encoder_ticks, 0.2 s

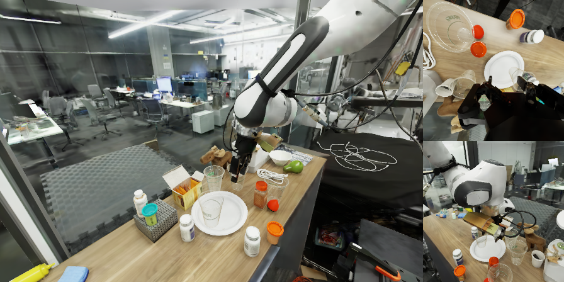R joints -28 23 19 -124 8 149 -30, 574 -65 158, 8 18 -98, -20 97 17, 66. Camera 267 383 541, 64 -66 -40, -73 -68 -5
1727,2306,2262,633,2142,3740,1708,66

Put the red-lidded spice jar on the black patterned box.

1672,2265,2288,590,2131,3724,1526,66
